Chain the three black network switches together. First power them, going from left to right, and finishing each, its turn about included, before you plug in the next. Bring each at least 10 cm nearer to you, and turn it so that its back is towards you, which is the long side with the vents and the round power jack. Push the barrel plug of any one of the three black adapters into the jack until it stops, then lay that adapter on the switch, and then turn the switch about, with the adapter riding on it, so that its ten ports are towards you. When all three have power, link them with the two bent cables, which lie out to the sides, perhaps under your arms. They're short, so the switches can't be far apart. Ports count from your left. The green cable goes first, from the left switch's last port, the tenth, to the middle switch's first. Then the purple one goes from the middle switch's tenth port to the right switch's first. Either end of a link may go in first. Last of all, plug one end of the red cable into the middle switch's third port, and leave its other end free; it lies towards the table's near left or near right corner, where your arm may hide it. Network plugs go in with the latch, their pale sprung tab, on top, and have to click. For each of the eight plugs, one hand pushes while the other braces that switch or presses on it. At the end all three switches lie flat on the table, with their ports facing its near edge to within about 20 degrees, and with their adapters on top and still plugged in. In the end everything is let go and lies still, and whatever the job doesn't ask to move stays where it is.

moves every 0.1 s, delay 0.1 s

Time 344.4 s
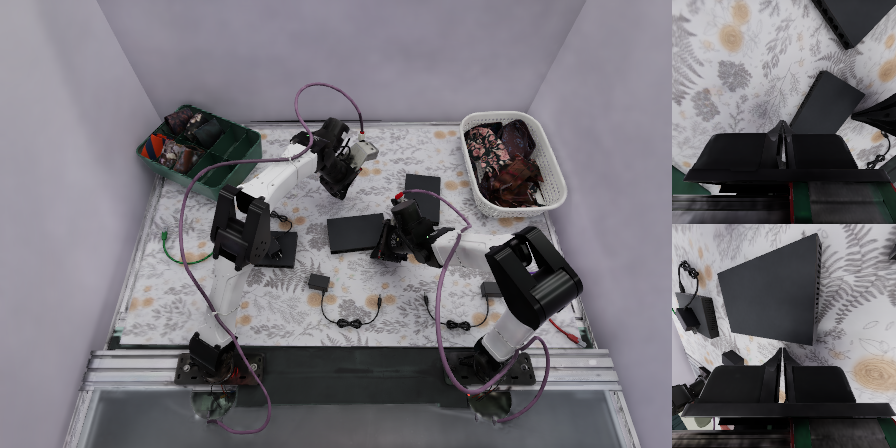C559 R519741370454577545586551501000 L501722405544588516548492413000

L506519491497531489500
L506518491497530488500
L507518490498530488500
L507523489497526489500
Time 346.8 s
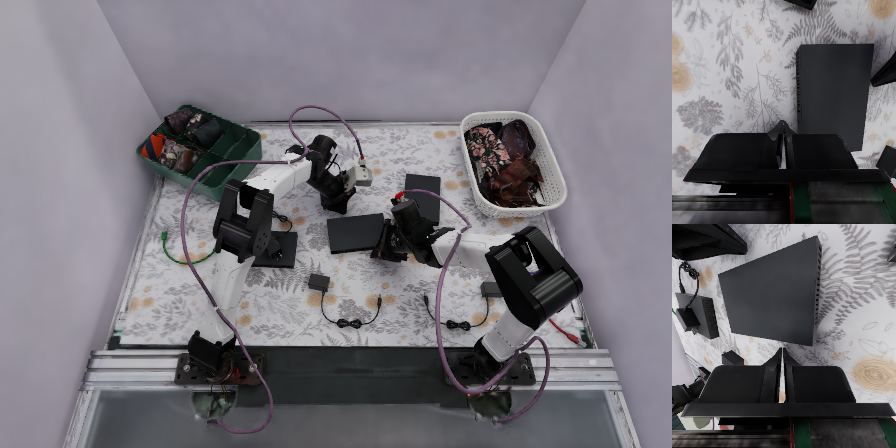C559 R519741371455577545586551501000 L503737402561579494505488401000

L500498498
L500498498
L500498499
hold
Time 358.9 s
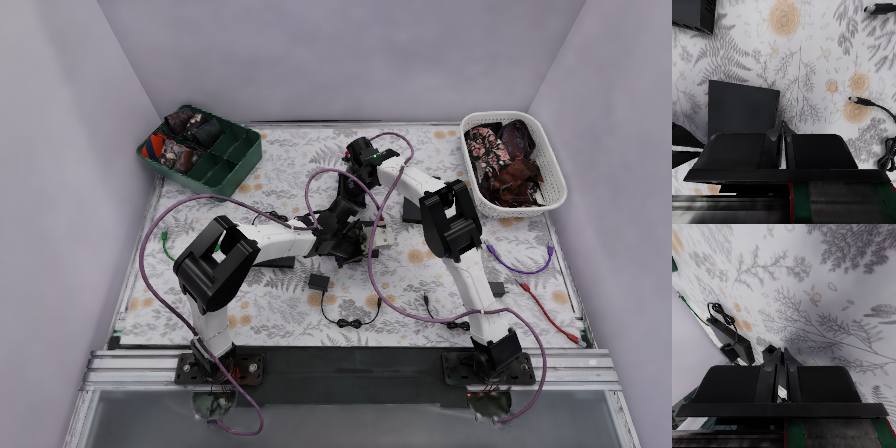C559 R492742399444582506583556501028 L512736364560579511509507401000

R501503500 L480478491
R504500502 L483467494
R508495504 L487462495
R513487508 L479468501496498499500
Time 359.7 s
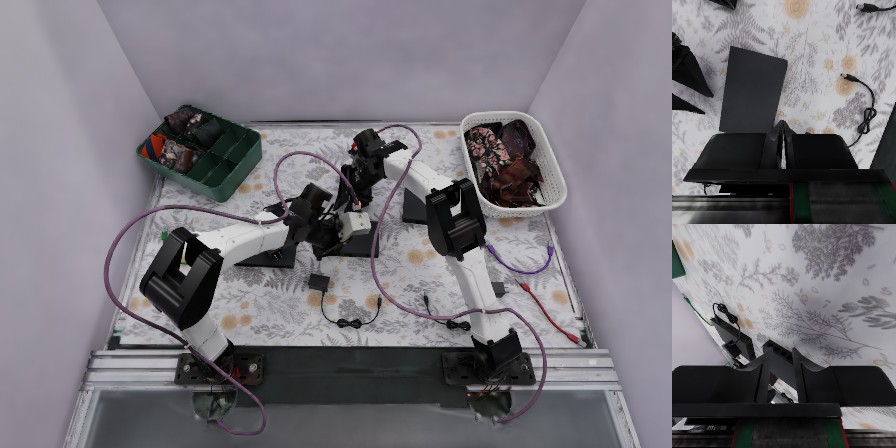C559 R498737403446584508584555500030 L496725365560579511519499402000

R501471496 L473485508489494495500
R503467486505502497500 L472484513489492494500
R506464476509504494500 L475483514489493494500
R508467470510506491500 L479484513489494494500
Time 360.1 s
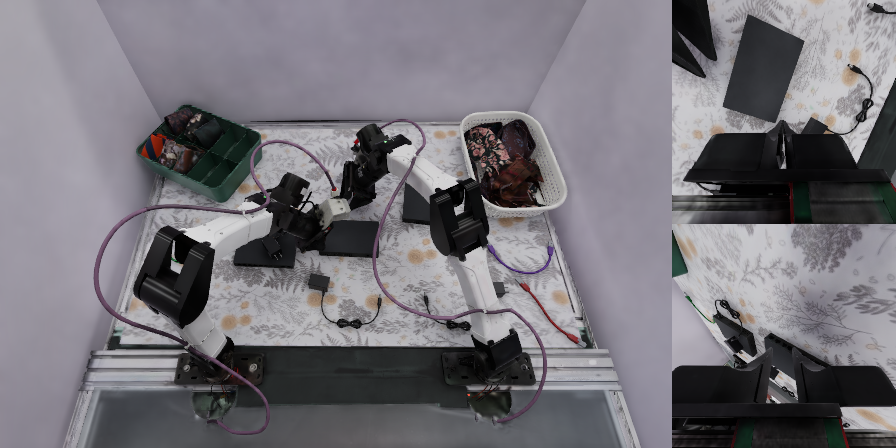C559 R502732399449586507586551499030 L486723369562578508529487405000

R506473469513507491500 L485488518487493494500
R503485471515509490500 L492494520485493495500
R507500470512510489500 L497499520484493495500
R509503472513511489500 L504500523483492495500
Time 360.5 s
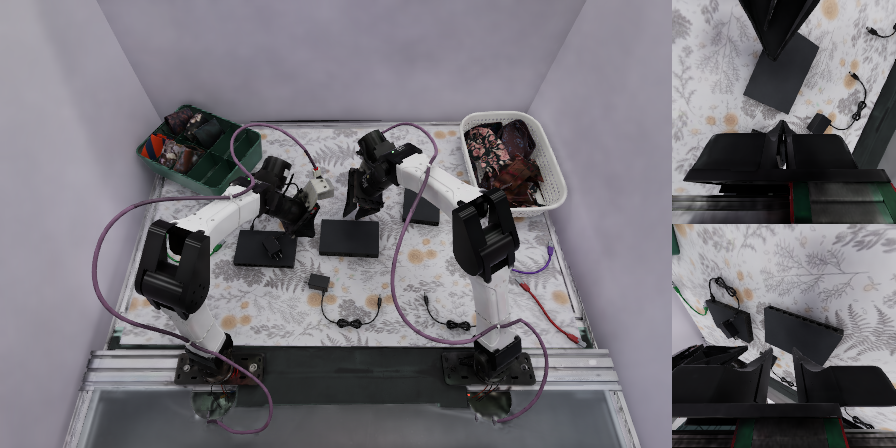C559 R506724384459590518591541501030 L481720377565576507537477410000

R509501475515512490500 L510499525482491495500
R510501477515512490500 L514498528483491495500
R510498476516513490500 L520500526482490495500
R509498476517513490500 L523502521481490495500
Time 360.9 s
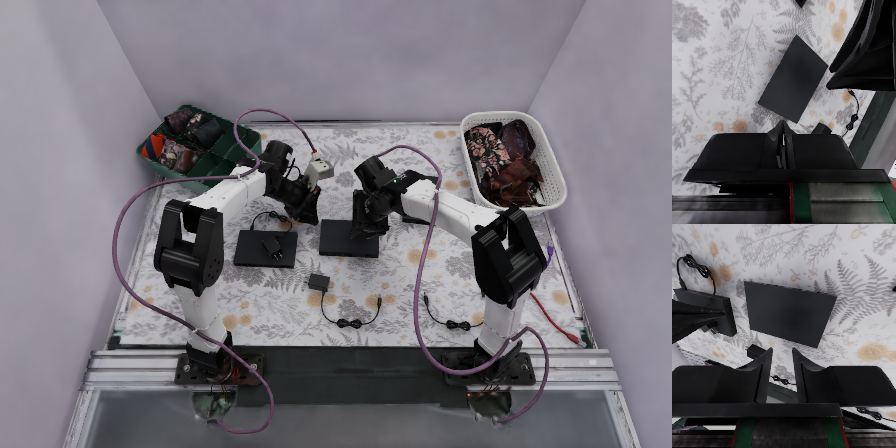C559 R511724373471591530595530500030 L485720387567574503544464418000

R511501476516513491500 L525502518482490495500
R512501474516514490500 L531504514482490495500
R513501474516515490500 L536505510481489495500
R513501476516515490500 L540505507482490496500
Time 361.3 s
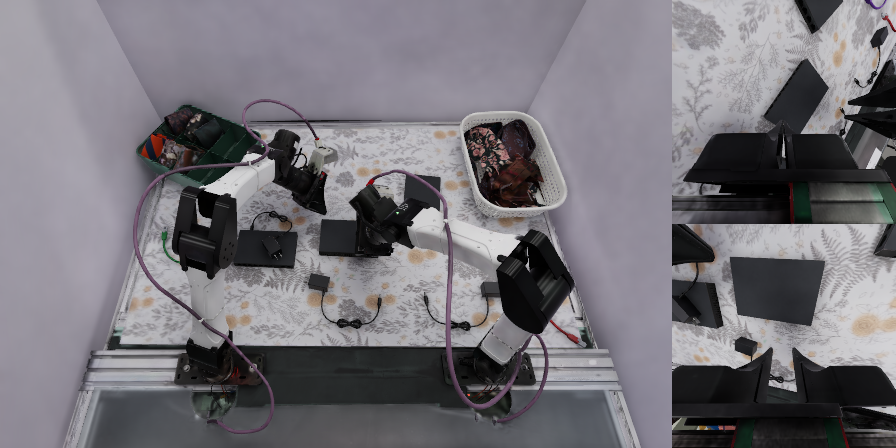C559 R515724361483589543598520497030 L490721394569572502552452429000

R515502473516515490500 L545505506481491496500
R519504472517515489500 L546505507482490496500
R522506472516515489500 L543505507482490496500
R523510473515515488500 L541507505482490496500
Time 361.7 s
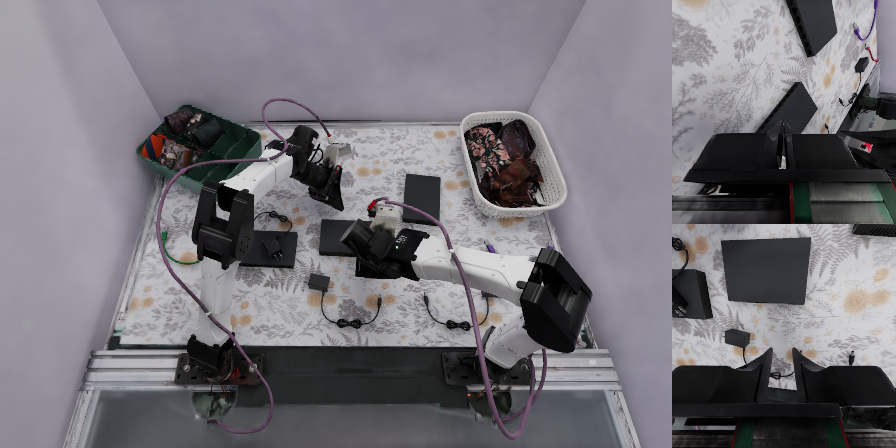C559 R517723349493583556599513494030 L502723397571570498556441443000

R522512478515515489500 L539506504484491496500
R521514483514515490500 L535505504485492497500
R520513487513513491500 L531503503488494497500
R518511492511512492500 L526502502490496497500
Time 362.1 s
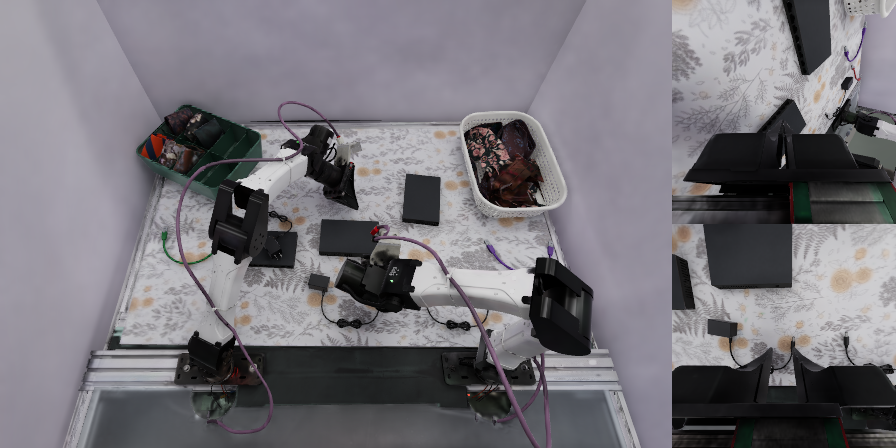C559 R521725341502577564599508488030 L511725400573568496560433456000

R515514498509510493500 L520505499492497498500
R513517502506507493500 L516508498493498498500
R512520504505506493500 L514510497494499499500
R509519505504504493500 L514510499495500499500
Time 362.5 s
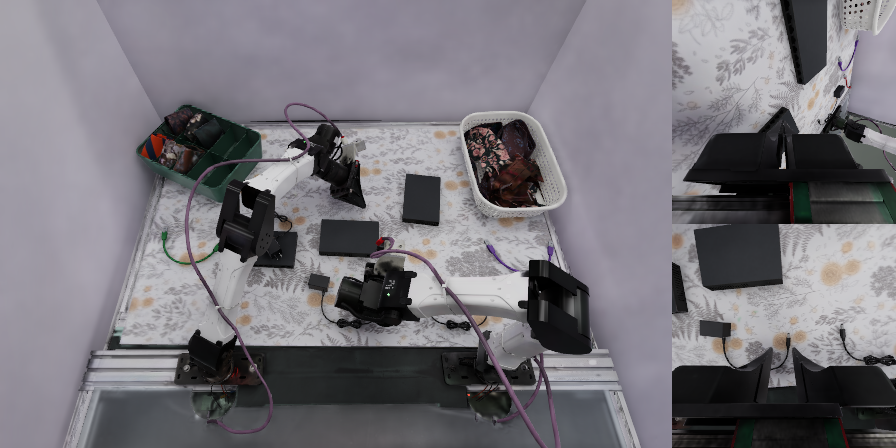C559 R524727339507574567598506483030 L514727400574567495561430463000

R505518505504503495500 L515509500497500498500
R503518505504503495500 L515509500497501498500
R502516505504503496500 L513508498498501498500
R502513505504503496500 L512507499
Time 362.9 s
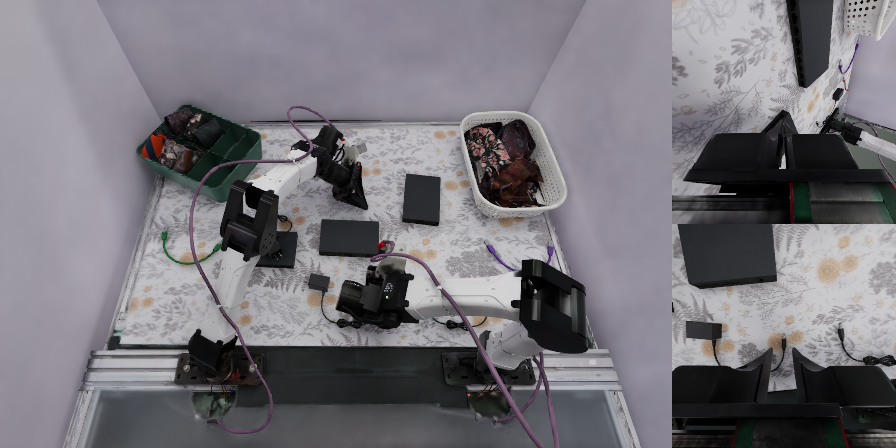C559 R525730339509574566598505482030 L516729401574567494562429466000

R502510505504502496500 L510505498
R503509505504502496500 L510504498
R503508505504502496500 L509504498
R503508505504502496500 L509504498
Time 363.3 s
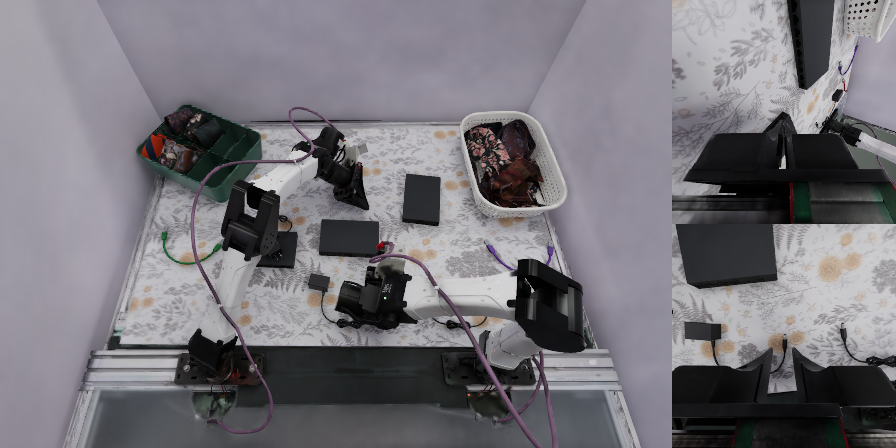C559 R524731339509574567598505481030 L516729401574567494561429467000

R503507504504502496500 L508504498
R502504502503501497500 L506502499
L503499501
L500496502
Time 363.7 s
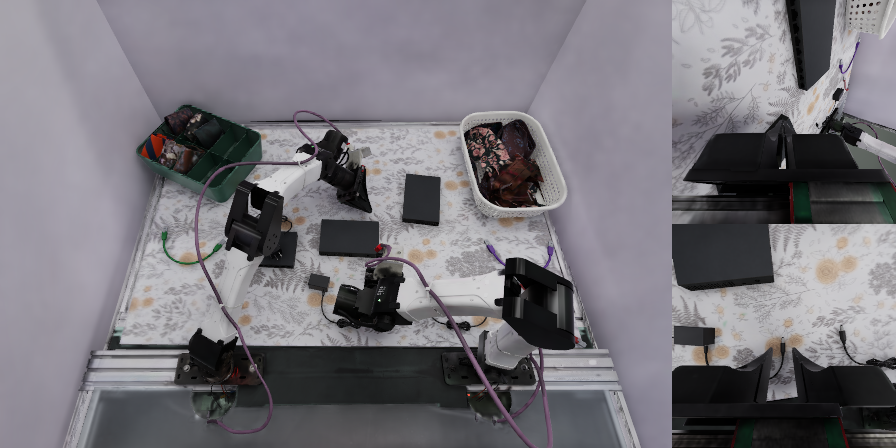C559 R525732340512571569598502480030 L518731400575566492560428466000

L499497502
L499499501
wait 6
R500507498 L499506499
R499513498499500501500 L500511498
R499515497 L500514498
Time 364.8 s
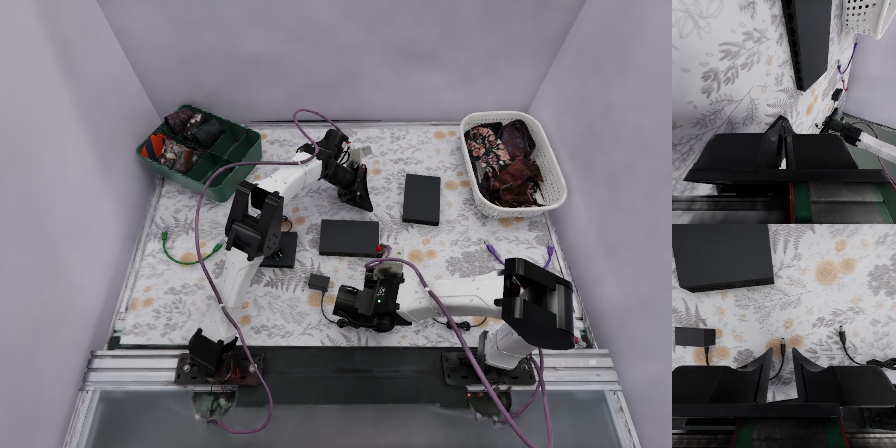C559 R525733340513571569598502480030 L519731400575565493559428465000

R498515498 L499516496
R496512499 L499515495
R495511499499500503500 L500515494
R496509499 L500513494
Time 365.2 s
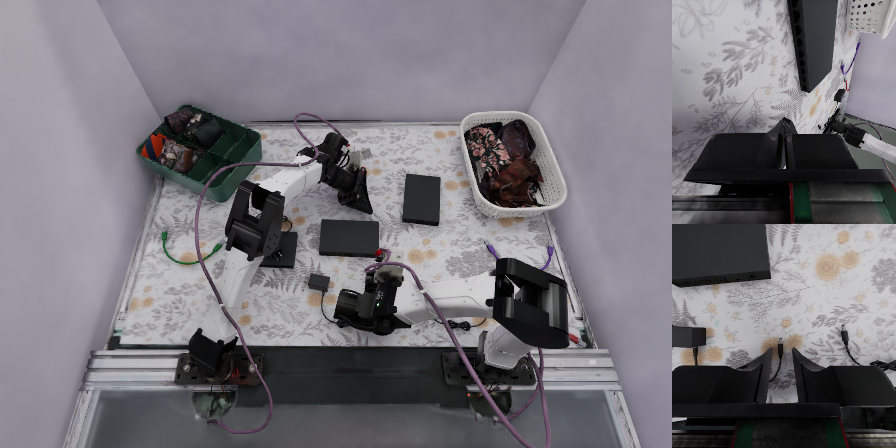C559 R526736340513571569598501480030 L519734400575565493560428465000

R496510499 L500510494
R496510499 L501509494
R496511499 L501509492
R496509499 L501505494
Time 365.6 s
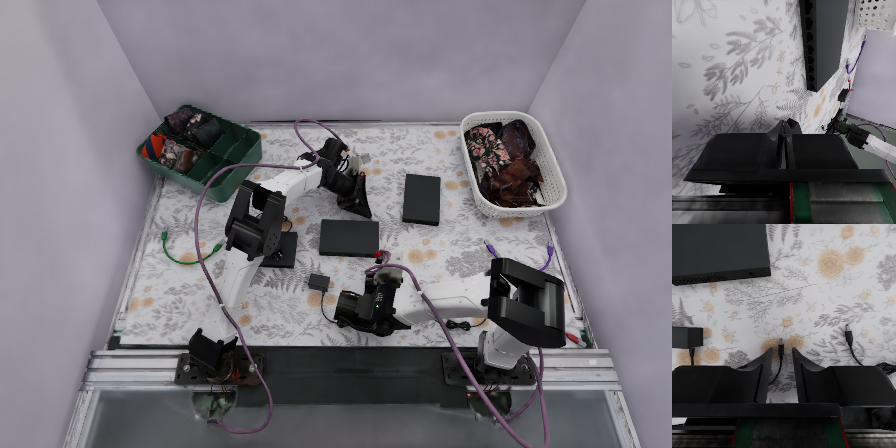C559 R526739340513571569598501480030 L518738399575566493560427466000

R496506499 L502501495
R497504499 L503497496
R497504498 L502497496
R498504498 L502497495
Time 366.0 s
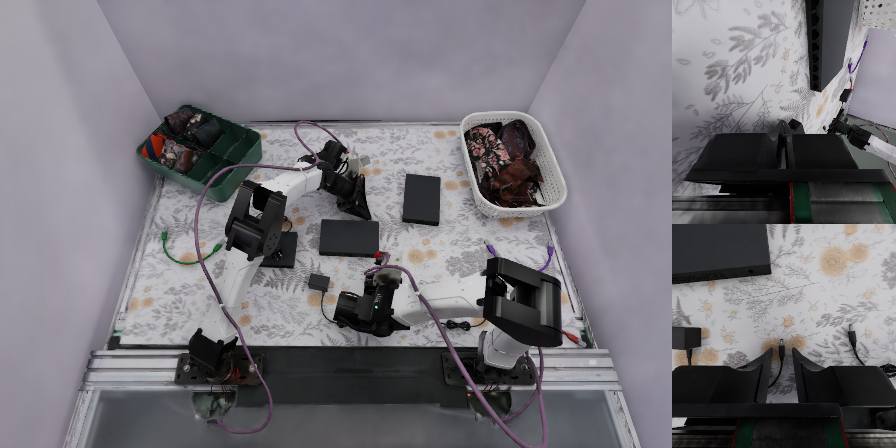C559 R526739340513571569598502480030 L518739399575565493560427466000

R498503498 L502497495
R498503498 L502497496
R498502498 L501496497
R499502498 L500496498
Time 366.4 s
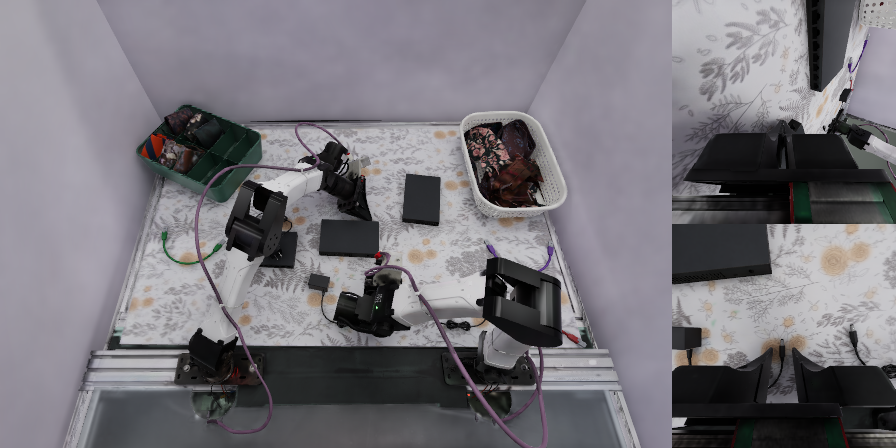C559 R525740340512571570598503480030 L519739397575565492559427466000

R499502498 L499496499
R500502498 L499496502
R500501499 L499496503
L499496503
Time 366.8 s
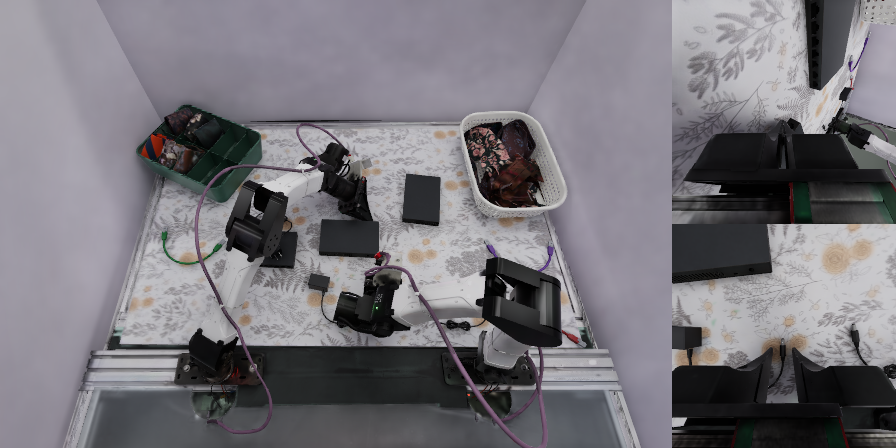C559 R525740340512571569598503480030 L519739397575566492560427466000

L499496503
L499497502
L499498502
L499499501
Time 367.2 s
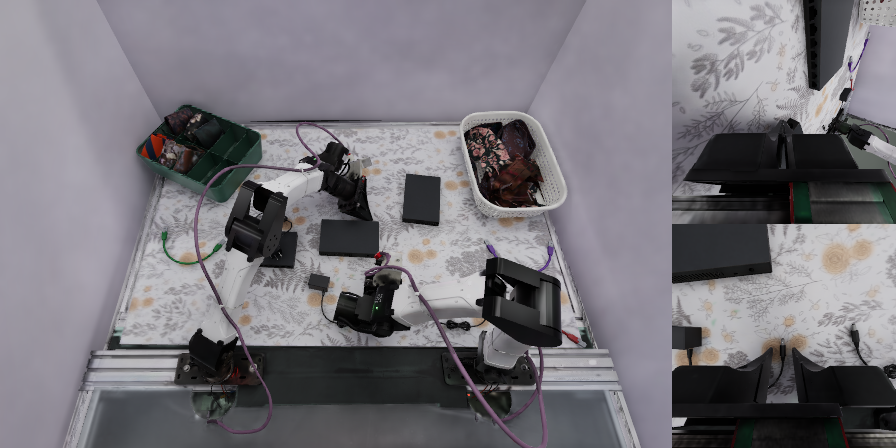C559 R525740340512571569598503480030 L519738397575566492560428466000

L499499501
L499499502
L499499502
L500499502
L501498501
L501499501
L501499502
L500499502
R500501499499500500470
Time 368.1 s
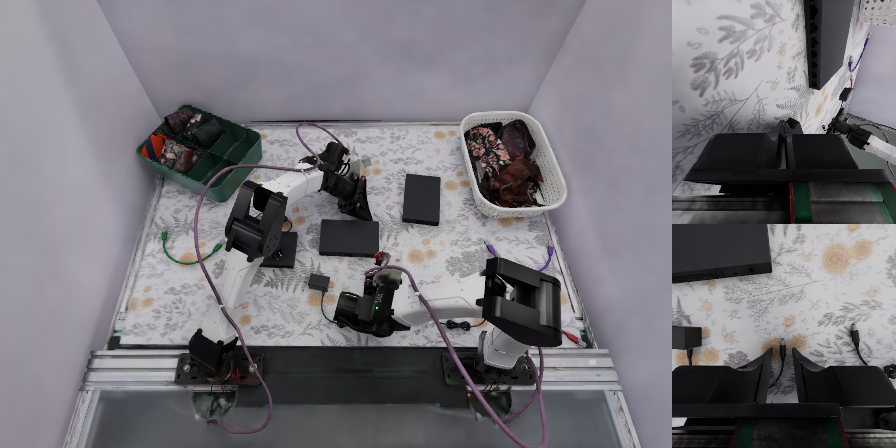C559 R525740340512571569598503480030 L519738397575566492560428466000

R500501499499500500470
R499500499499500500480
R499500499499500501492
R498500500499500501492
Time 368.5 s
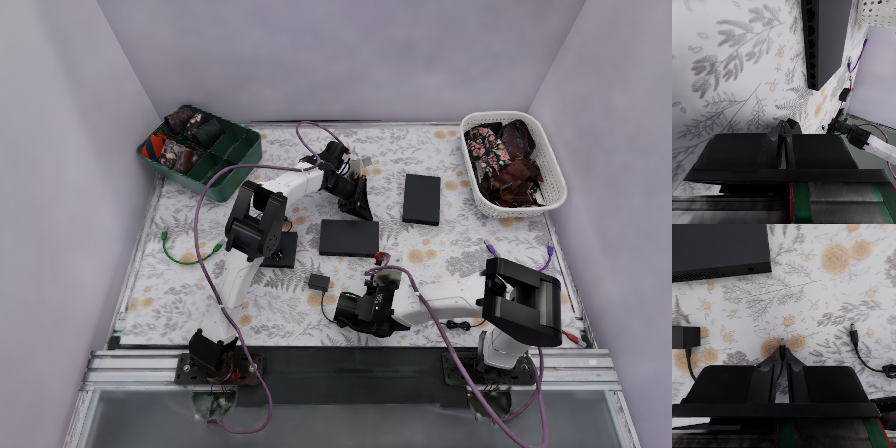C559 R525740339512571569598502480009 L519738397575566492560428466000

R499501500499500501492
R499500500
R499500499
R498490501500500501492
R497479504
R493478518501498501492
R487477532501496501492
R484478539502495501492
R481482545503493502492
R478486542504491502492
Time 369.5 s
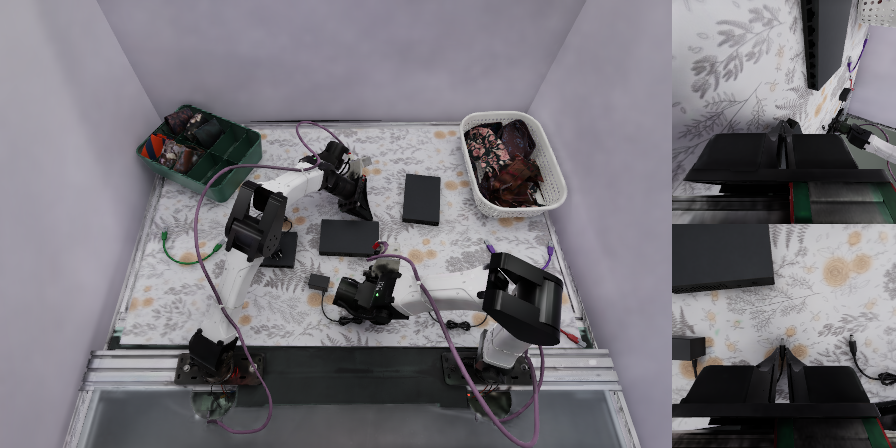C559 R524738346512573567598502481008 L519738397575566492560428466000

R479492539504491501492
R480493535504492501492
R482490528504494501492
R484488526505495502492
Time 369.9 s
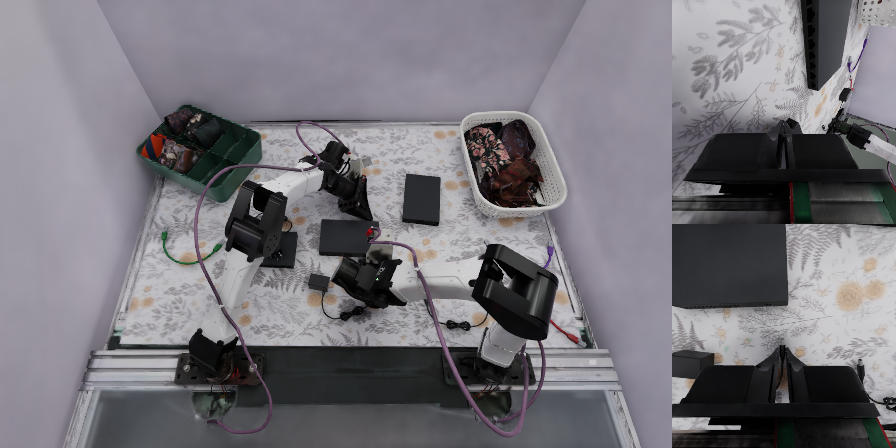C559 R521740354508574567599500487008 L519738397575566492560428466000

R486487525505497502492
R488488524505498502492
R490489522505499502492
R491489521505499502492
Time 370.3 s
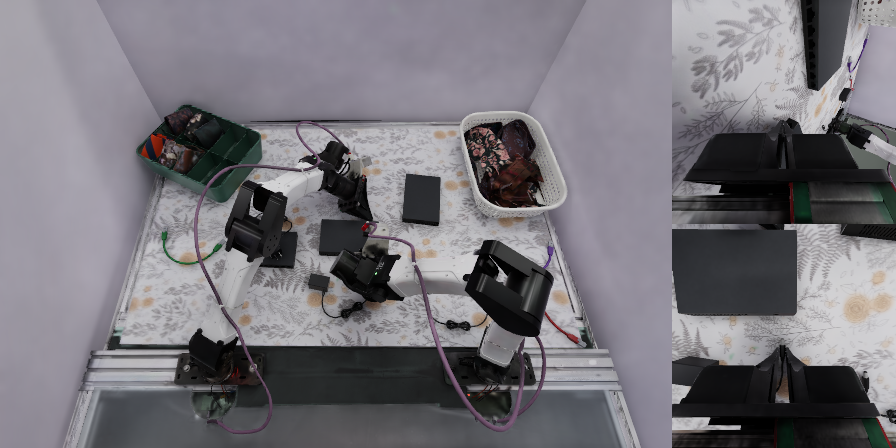C559 R520740358506573568599501490008 L519738397575566492560428466000

R493489521504499502492
R493490522504500502492
R494490522503500502492
R494490518504500501492
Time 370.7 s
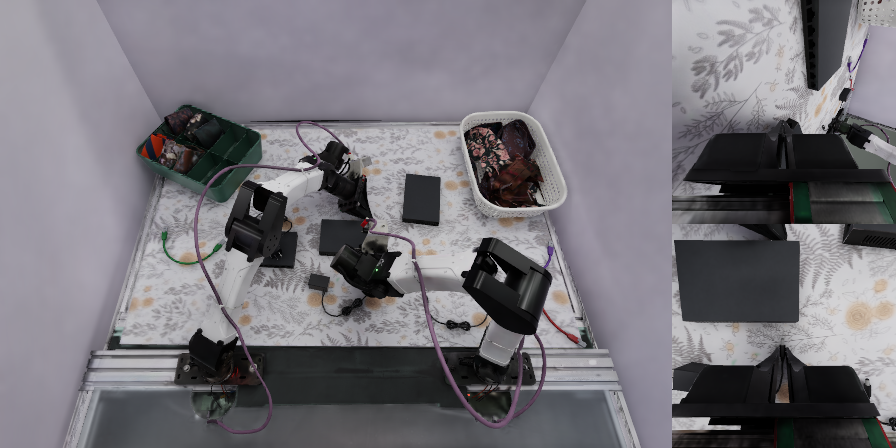C559 R519740361505573568599502490008 L519738397575566492560428466000

R494490515503500501492
R495490512503500500492
R495490512503500501492
R495490512503500501492
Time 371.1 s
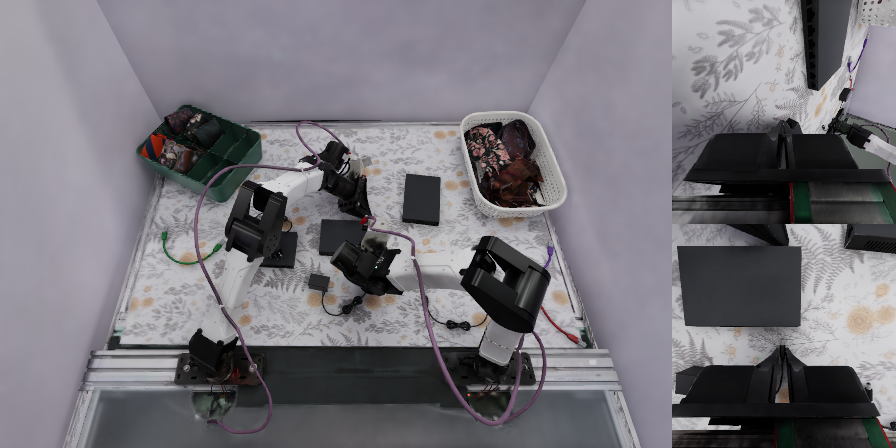C559 R519740361505573568600502490008 L519738397575566492560428466000

R496490511503500501492
R496490511504500501492
R496492508503500501492
R497494505
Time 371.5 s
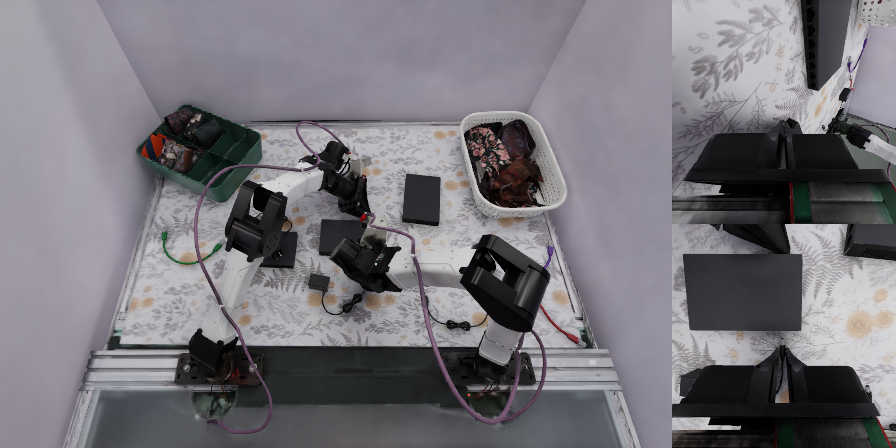C559 R518739363504572569600502491008 L519738397575566492560428466000

R499496503
R500497502
R502499502
R502499501
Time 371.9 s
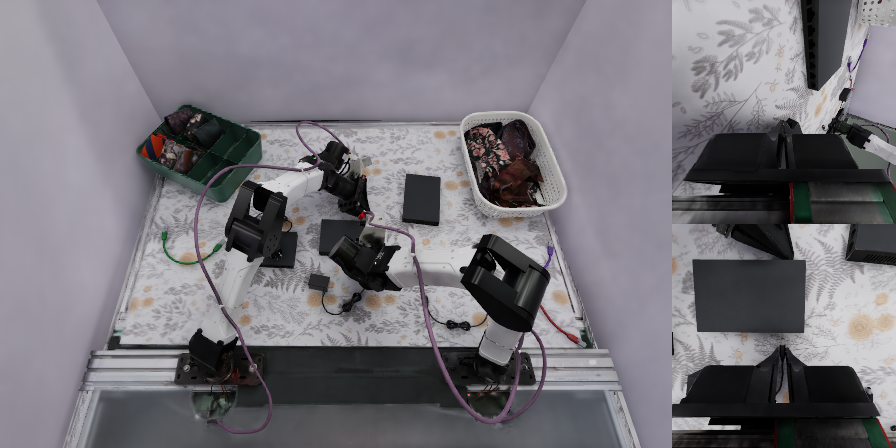C559 R517738364504572570600503491008 L519738397575566492560428466000

R502499501
R502499501
hold
hold
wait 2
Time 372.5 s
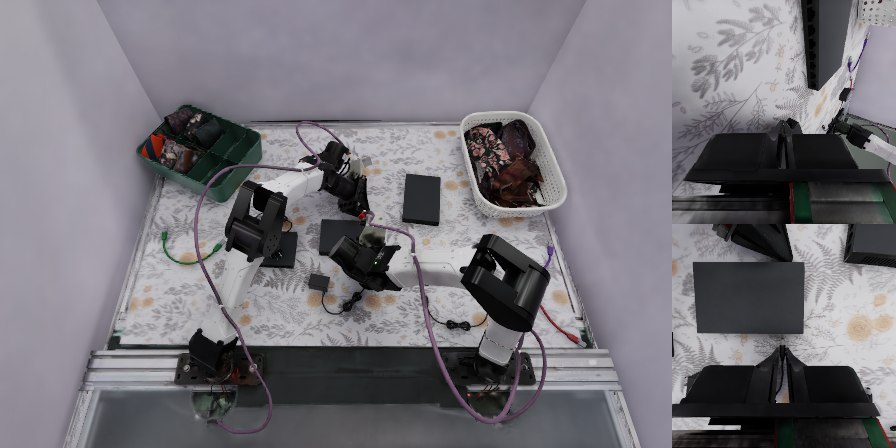C559 R518738364504571570600503491008 L519738397575566492560428466000

hold
R501500501
R501500503
R502500505
R501500507500501500492
R501500507
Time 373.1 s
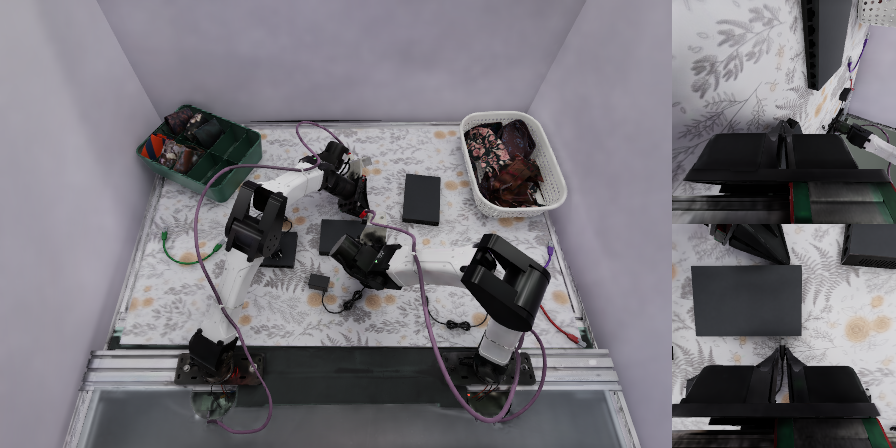C559 R519738366505571570599503489008 L519738397575566492560428466000

R499500506
R498500505
R497500504
R496501503
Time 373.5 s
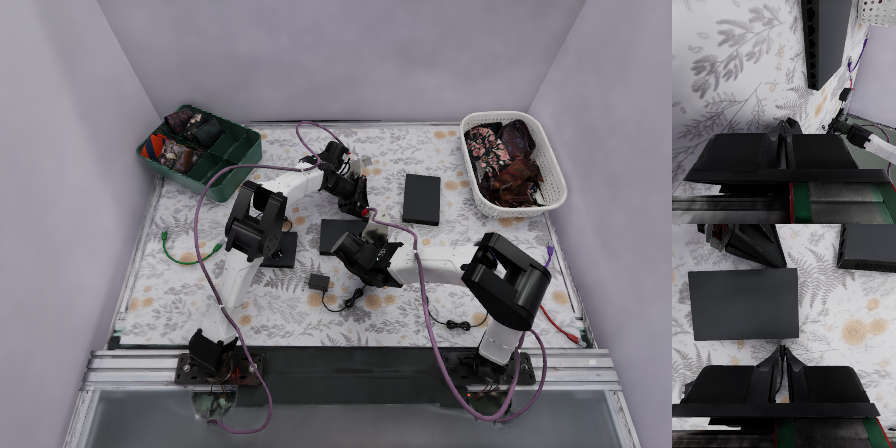C559 R520737367506571570599503489008 L519738397575566492560428466000

R496501502
R496501502
R496501502
R497500502
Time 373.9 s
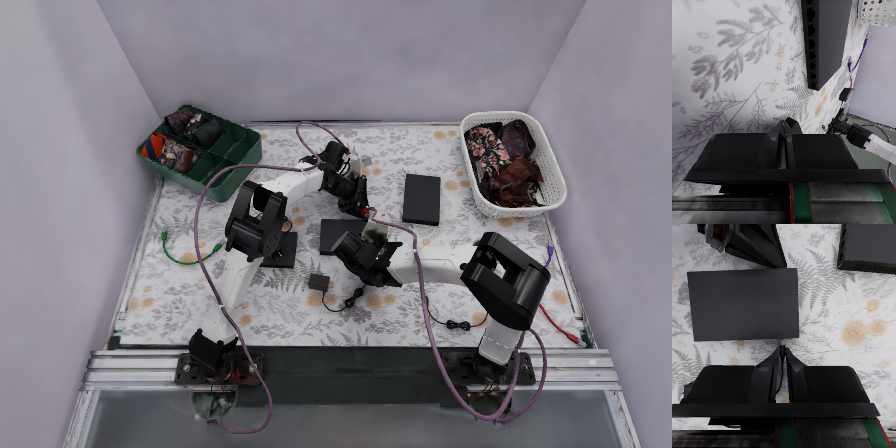C559 R519738367506571570599502489008 L519738397575566492560428466000

R497500501
R497500500
R497500500
R498500500
R498500500
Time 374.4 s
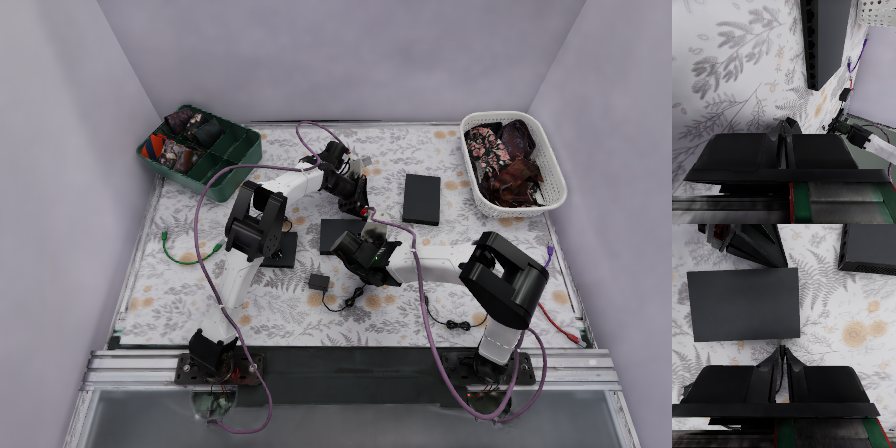C559 R519738367506571570599502489008 L519738397575566493560428465000

hold
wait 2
R500500500500499500492
R500500502500498500492
R500500503500497500492
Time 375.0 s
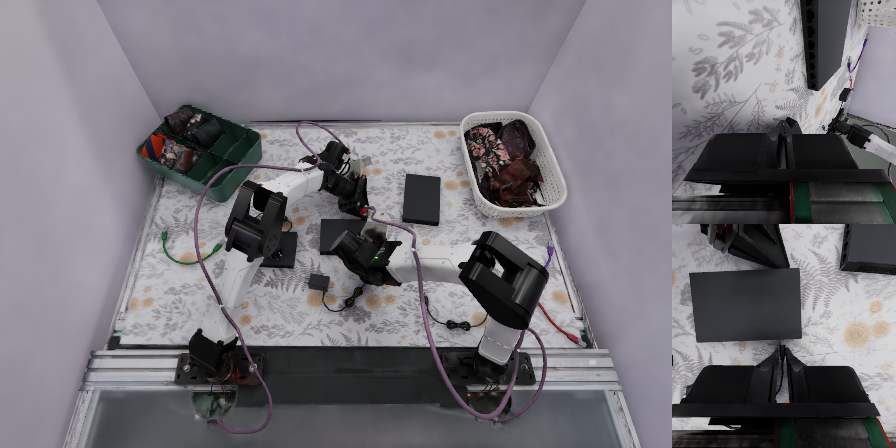C559 R519738368505571570599503490008 L519738397575566493560428465000

R501500504500497500492
R500500503
hold
hold
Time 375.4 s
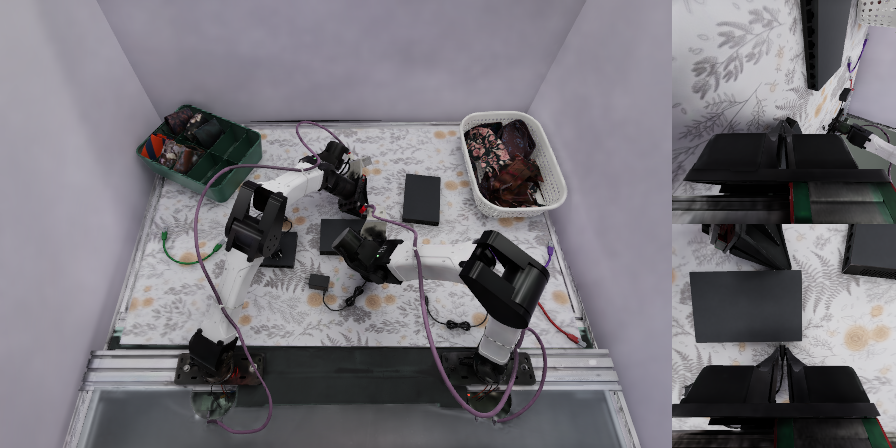C559 R519738368504572570600502492008 L519738397575566493560428465000

hold
R499494511505502502492 L499501498498500500500
R498489520508505503492 L498502496
R498483528512507505492 L499503486493502500500
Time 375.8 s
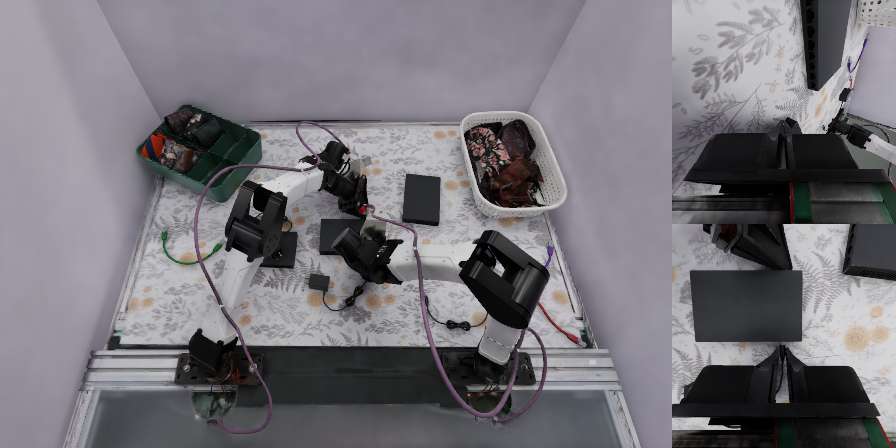C559 R518738369504572570600502493008 L519738398575566493560428465000

R497478535515509506492 L500505475489504501500
R498476535515509506492 L501505467485505501500
R499474535516509506492 L503506457481506502500
R500474531515509505492 L504505458482506502500
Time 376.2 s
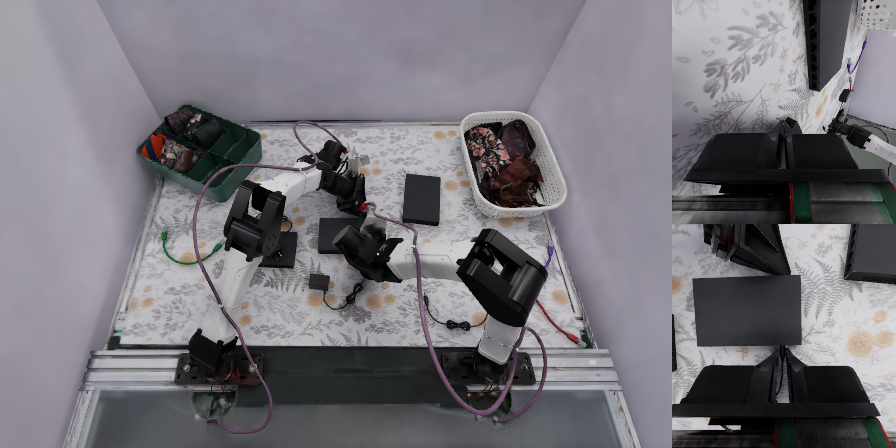C559 R518738371503570571600505491008 L518738398575565494560428466000

R500474530515509505492 L504505458482506502500
R501474530515509505492 L503505458482506502500
R501474530515509505492 L504505458482506502500
R500474530515509505492 L503505458482506502500
R500474530515509505492 L503505458482506502500
R500474530515509505492 L503505458482506502500
R500474530515509504492 L504505458482506502500
R500479525512507503492 L503504471487504501500
R500483520510505502492 L502503481492503501500
R500486517508504501492 L501502489496502501500
R501489512505503500492 L501502491497502500500
R502492507503502499492 L501501493498501500500
R502494504502501499492 L501501495
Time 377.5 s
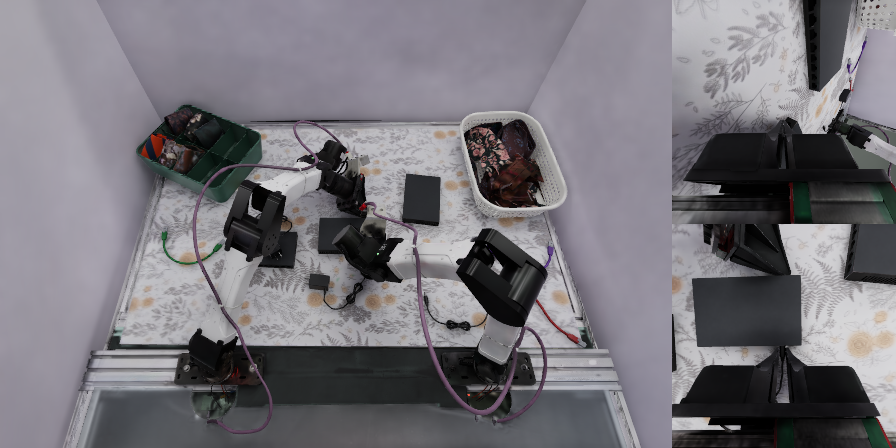C559 R518738371503570571600504492009 L518738398576565494560428466000

R503496501500501498492 L501501496498501501500
R503498499499500498492 L500501497499501501500
R503499497498500497492 L500501498
R503499497498500497492 L500500501
R503500497498500497492 L500500504
R504499497498500497492 L501500505
R504500497499500497492 L501502505
R504500497499500497492 L501507503
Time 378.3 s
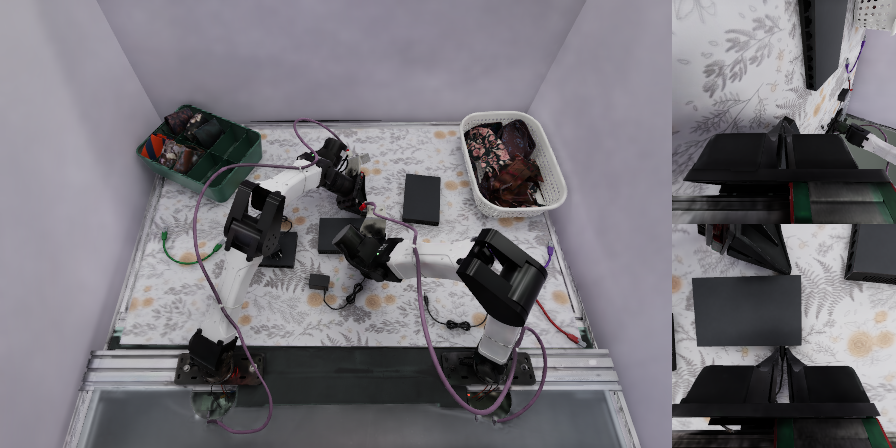C559 R518738371503571571600504492008 L518736399575566493560428465000

R504499497499500497492 L501509502
R504499497499500497492 L502508503
R503500497 L502506503
R503500498 L501502503
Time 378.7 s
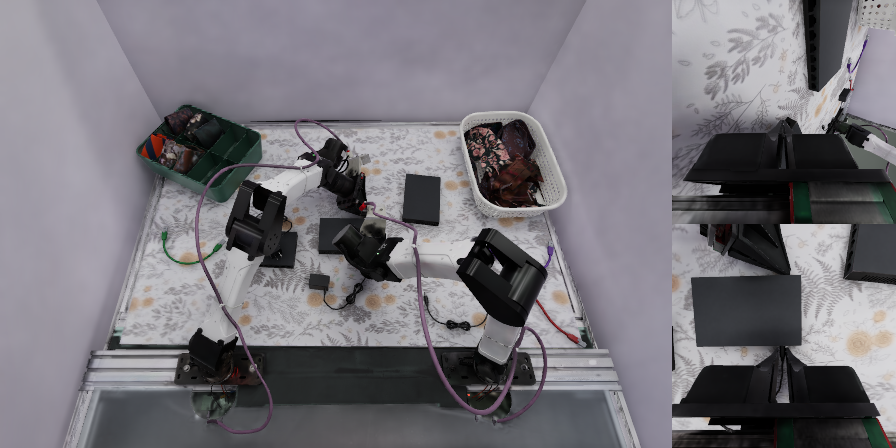C559 R518738371504571570600503492009 L518738399575566492560428466000

R502499499 L501499502
R502499499 L501497502
R501500499 L501498501
hold
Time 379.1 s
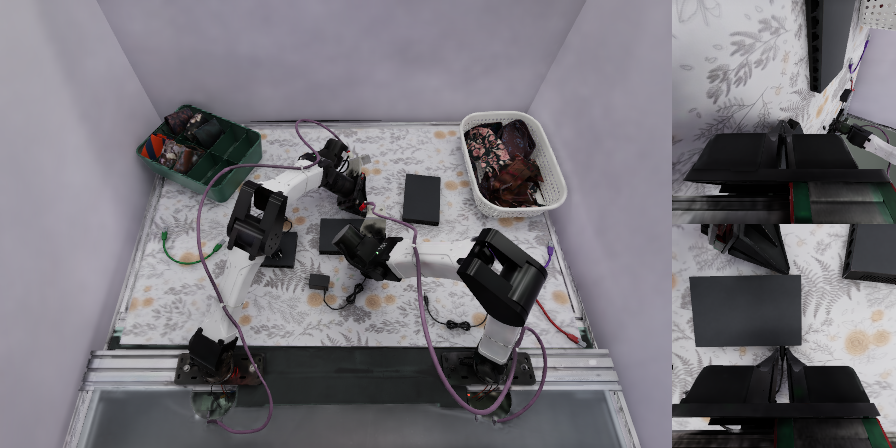C559 R518738370504572570600502492008 L518738399575566492560428466000

hold
R502500501
R502500501
R502500501
hold
R501500500500500500524 L496496502500500500540
R500500501500500500524 L491493505500500500540
R500500500500500500522 L484487508500500500540
L472490512500498504520
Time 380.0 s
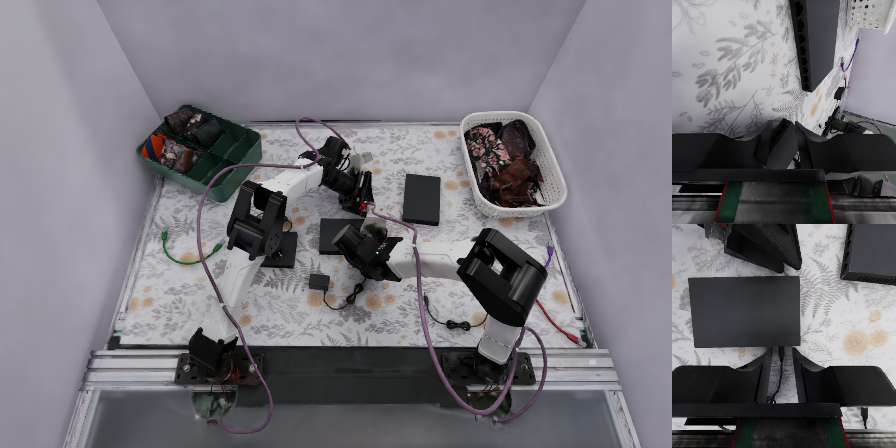C559 R519738371505571570600501491031 L519735400577563490556426464042

R497495491 L471482511499498504515
R497489483 L475473510499498504507
R498480479 L481472497503502505500
R496470477 L484474484506507507500
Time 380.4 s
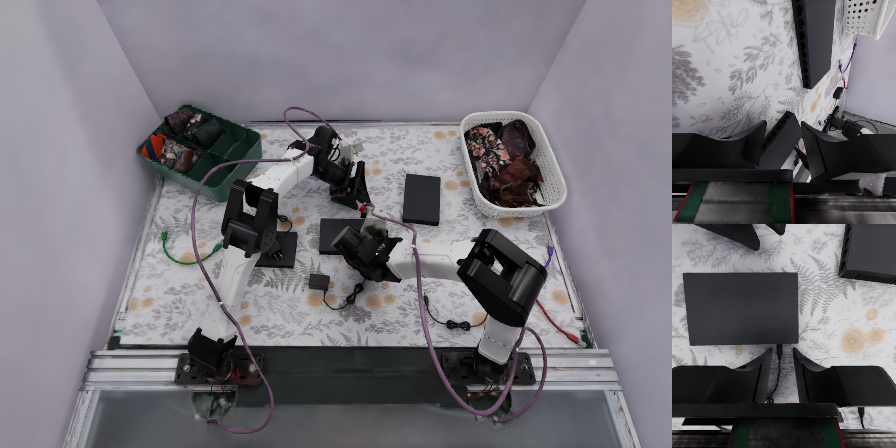C559 R519737368506572569600499493031 L513728404576564493558427464057

R504464487499502506500 L482482471510511510500
R512463497497504509500 L480478466516514512500
R526471505493506512500 L480477465519516512500
R534479509489506516500 L483478467521517512500
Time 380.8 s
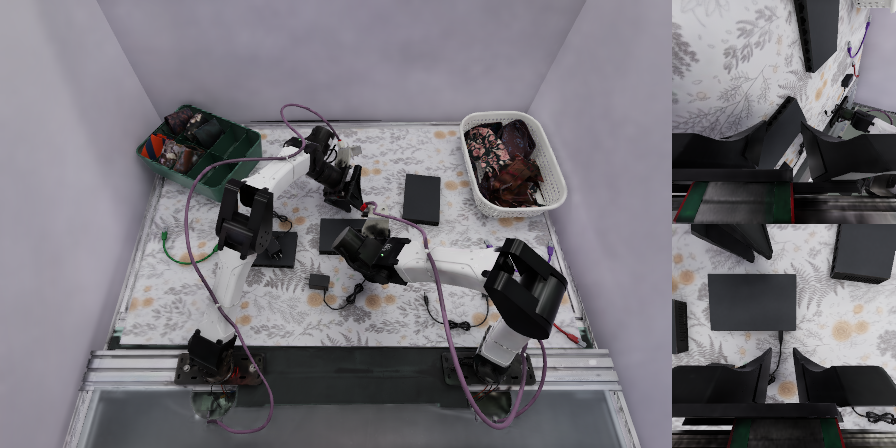C559 R521726366504571570600504491031 L507727396570571489559434453057

R529489506488503515500 L487484474518514510500
R529496502485501516500 L484493474516514511500
R529502497483498515500 L482497474515514511500
R523505495484497514500 L483497477513512510500
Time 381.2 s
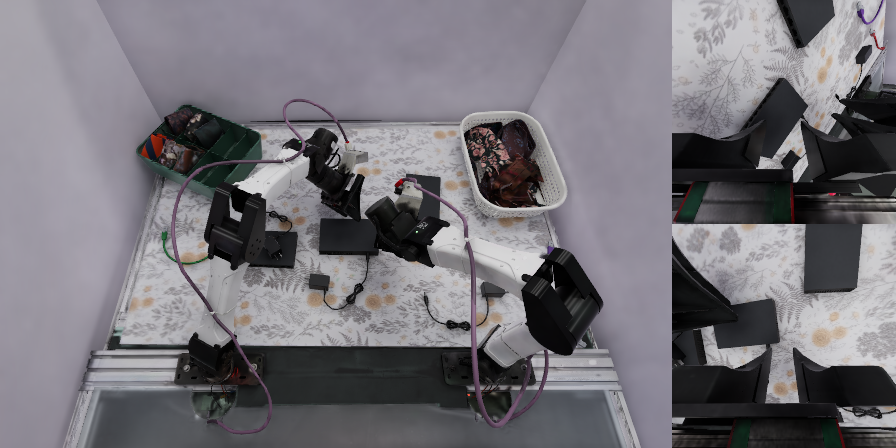C559 R533720372499576565596518480031 L505724388563577490554446435057

R527501497484498515500 L484494476514514510500
R525499496484497517500 L484491476516515510500
R519499495485496516500 L484492477514513509500
R521495499485498517500 L483493474514515510500
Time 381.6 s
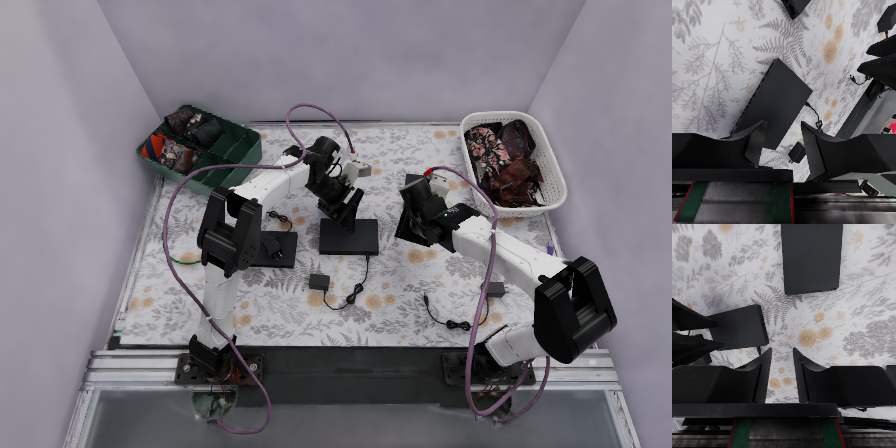C559 R546720374495583555592525471031 L502724381556582489548457423057

R518489501485497519500 L483493475514516510500
R512486503488496518500 L483495478513514509500
R517487505487498519500 L482495475512515510500
R518493503485497519500 L481495474513515510500
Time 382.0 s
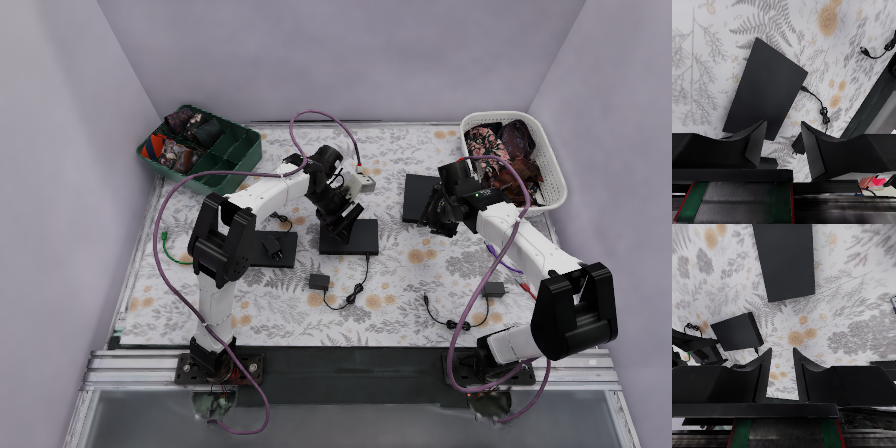C559 R556716378487586549587533463031 L500724375550586490538468413057

R513496500485497517500 L482495477511514510500
R504498498489496514500 L480495473512516511500
R491499493493494511500 L480495472513518511500
R484500491495493509500 L475499466513521513500
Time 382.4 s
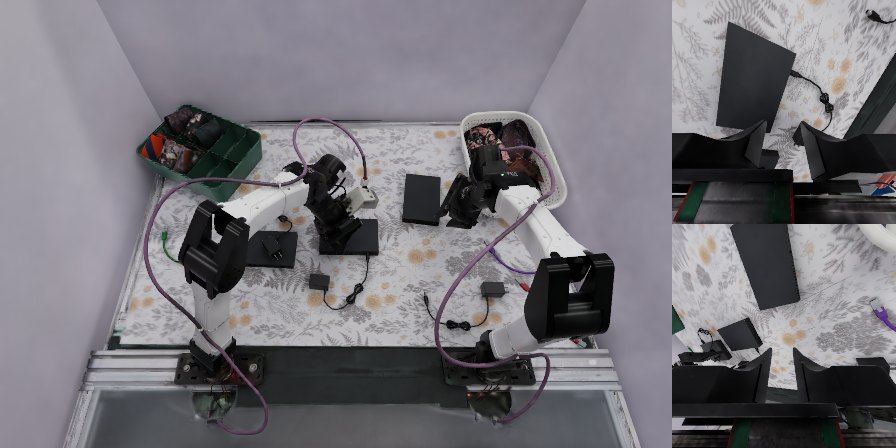C559 R562715379481590540583537457031 L497723368543590491525478406057

R486500494497494508500 L475499464513522514500
R487500497498495507500 L476501467513522513500
R488500498498496506500 L476504472511520512500
R489500499499497506500 L477505477509517511500
